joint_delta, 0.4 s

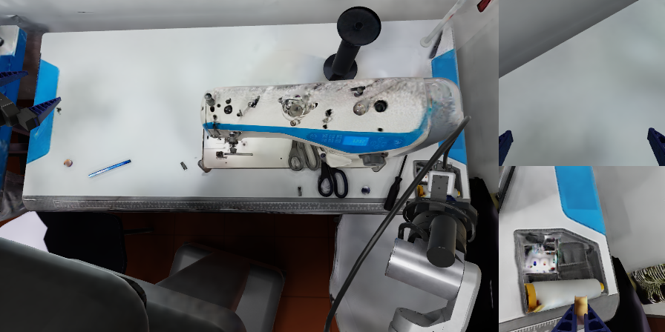R joints 10 -35 -16 -116 -18 62 -101, 357 -505 97, 64 -31 -71, 8 -89 46, 7. L joints 21 41 41 -118 85 64 128, 346 416 220, 77 -30 -57, -37 -93 0, 103. Camera 208 -150 843, 13 12 -98, 26 -96 -8

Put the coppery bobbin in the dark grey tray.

R363504406741386489380493
